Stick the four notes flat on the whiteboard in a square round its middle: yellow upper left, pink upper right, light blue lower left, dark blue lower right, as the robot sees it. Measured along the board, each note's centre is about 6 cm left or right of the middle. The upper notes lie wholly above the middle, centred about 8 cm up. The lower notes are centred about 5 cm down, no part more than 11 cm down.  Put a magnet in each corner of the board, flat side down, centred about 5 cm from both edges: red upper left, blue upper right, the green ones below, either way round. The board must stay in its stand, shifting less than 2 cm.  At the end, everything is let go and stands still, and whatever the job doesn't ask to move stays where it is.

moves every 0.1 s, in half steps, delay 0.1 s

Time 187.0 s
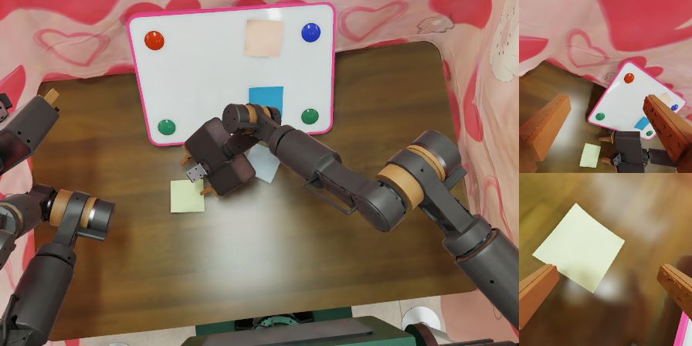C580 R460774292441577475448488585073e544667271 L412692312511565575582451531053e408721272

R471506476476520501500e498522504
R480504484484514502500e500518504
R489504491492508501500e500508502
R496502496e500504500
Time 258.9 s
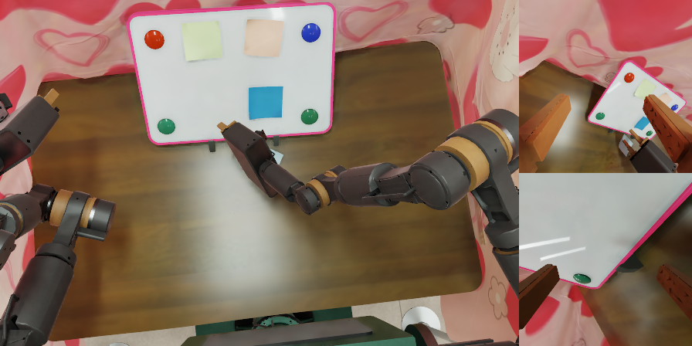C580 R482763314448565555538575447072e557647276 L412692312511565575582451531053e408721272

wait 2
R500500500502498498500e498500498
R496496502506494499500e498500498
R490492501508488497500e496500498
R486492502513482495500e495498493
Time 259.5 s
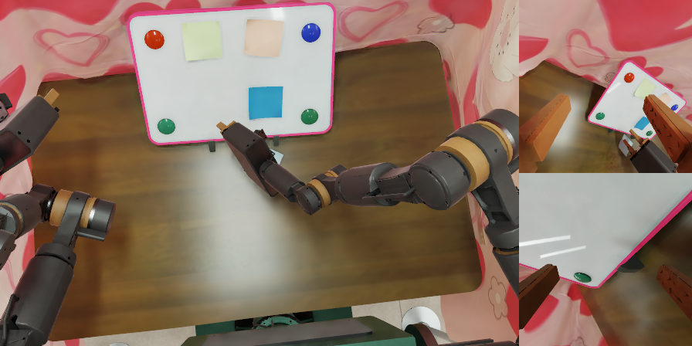C580 R482762314446564554542577451072e557647276 L412692312511565575582451531053e408721272

R482488502519476494500e493500493
R480488500523472493500e491498491
R478488497525468491500e489498489
R477488491525462489500e489498489
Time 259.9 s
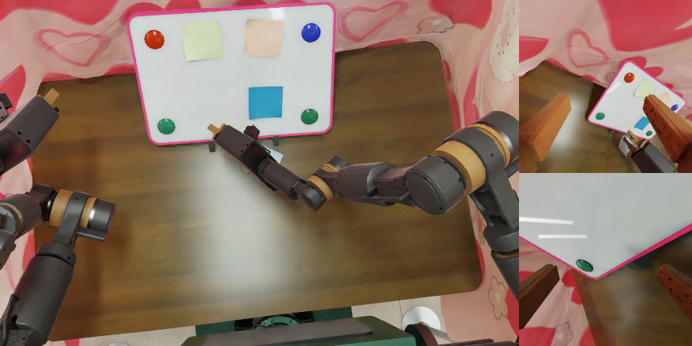C580 R477759314438559552554580475072e556647274 L412692312511565575582451531053e408721272

R477490489527458489500e489498489
R482492486532456488500e487500486
R486496482532454484500e487498486
R490502481532452482500e487498486
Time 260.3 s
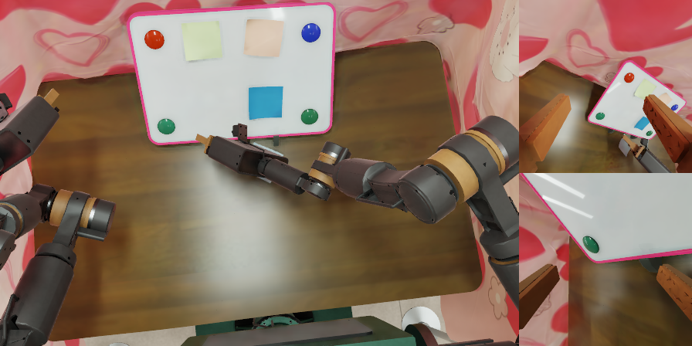C580 R473758311427555541564575513072e553646271 L412692312511565575582451531053e408721272

R495506477532452482500e485500486
R503512474533450480500e486500484
R511516477533448478500e486500484
R520522480531450475500e488500484
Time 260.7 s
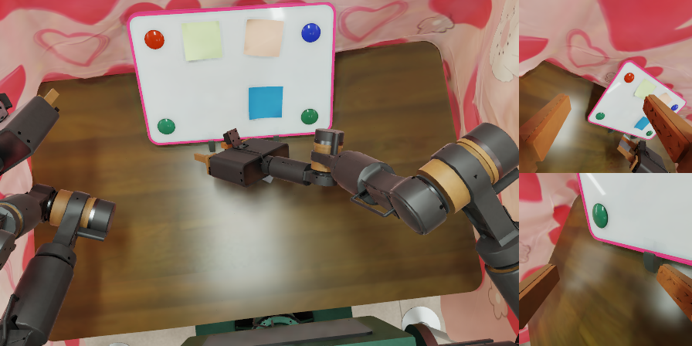C580 R474760305423558526561557555072e550646268 L412692312511565575582451531053e408721272

R528524485529452475500e488500484
R536524486529452475500e488500484
R541524493527454475500e489500487
R544524499525456473500e489500487
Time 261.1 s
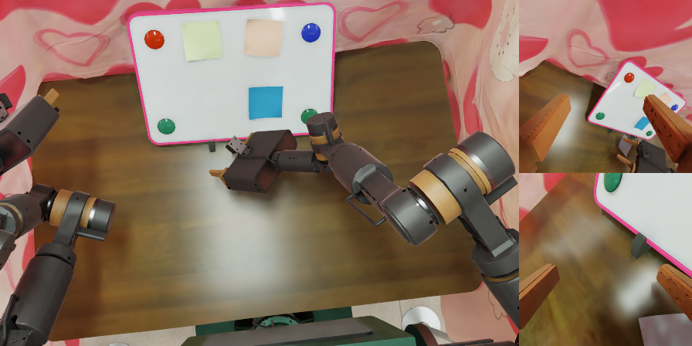C580 R481766302429569511543531585072e548646265 L412692312511565575582451531053e408721272

R548522504523460474500e489500487
R549518508521464476500e491500489
R549516512519468476500e491500489
R543512513514472480500e493500491
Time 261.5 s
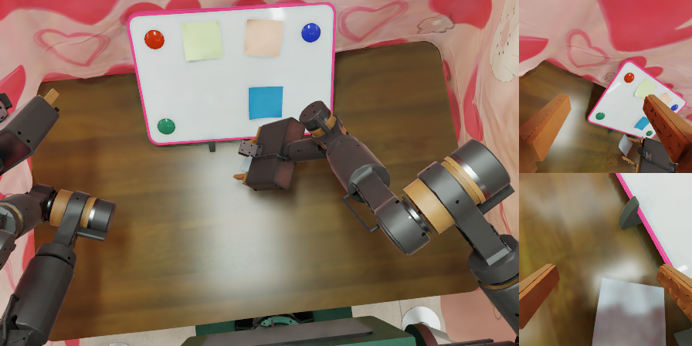C580 R492770304441580504521510597072e546646263 L412692312511565575582451531053e408721272

R537508512512476483500e495502493
R531506512512482485500e495500493
R523504511507488489500e497500494
R511500505505492494500e498500498
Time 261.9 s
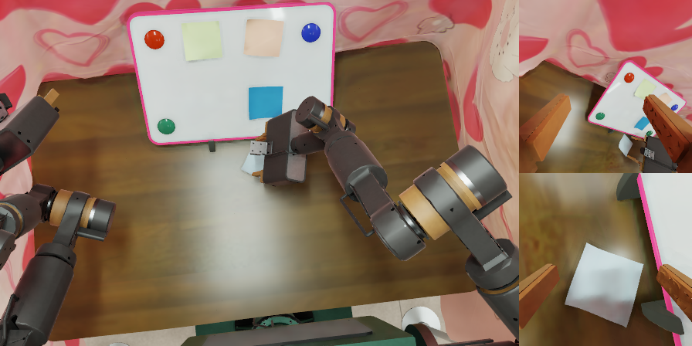C580 R499771306450586503507501600072e545646261 L412692312511565575582451531053e408721272

R504500502e500500498
hold
hold
hold
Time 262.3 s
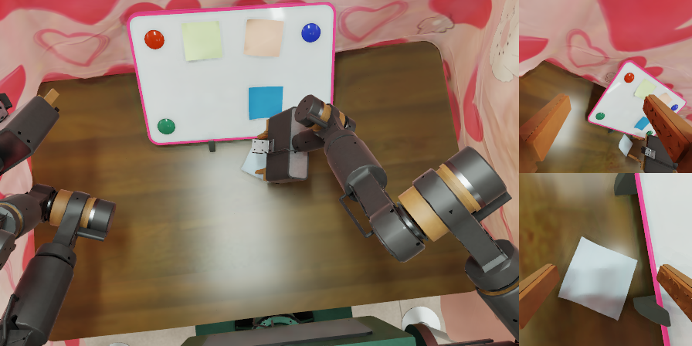C580 R499771307450587503505499600072e545646261 L412692312511565575582451531053e408721272

hold
R500502500500500500460
R500504498500500500460
R500506498500500500464
R500506498500500500475
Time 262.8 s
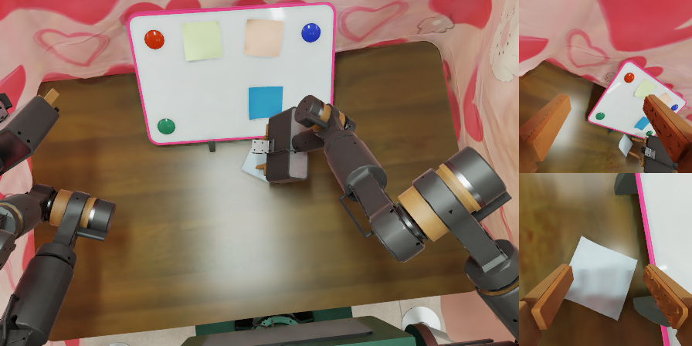C580 R500772307450587503505499600039e545646261 L412692312511565575582451531053e408721272

R500506498500500500487
R502506496500500500495
R502504498
R500504498
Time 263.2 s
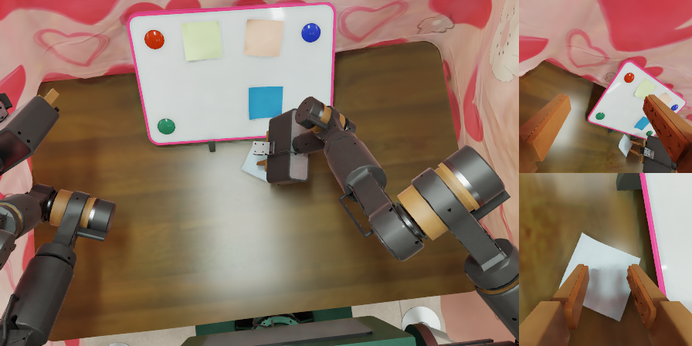C580 R500773306451587503505499600027e545647261 L412692312511565575582451531053e408721272

R500504498
R500506498
R500506498
R500506498
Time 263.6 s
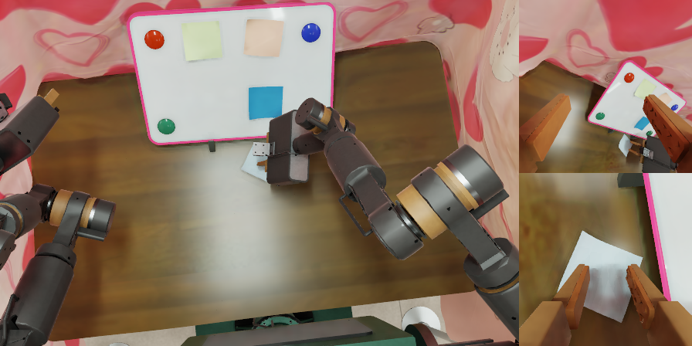C580 R500774306451587504505499600026e545647262 L412692312511565575582451531053e408721272

R500506498
R500506496
R500504496
R500504498
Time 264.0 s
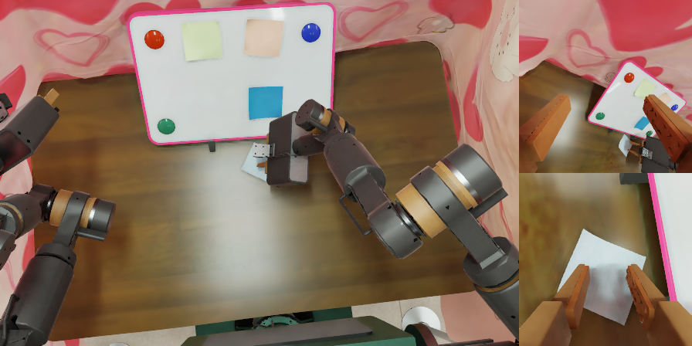C580 R500775306451587504505499600026e545648262 L412692312511565575582451531053e408721272

R500504500
R500506498
R502506500
R502506500
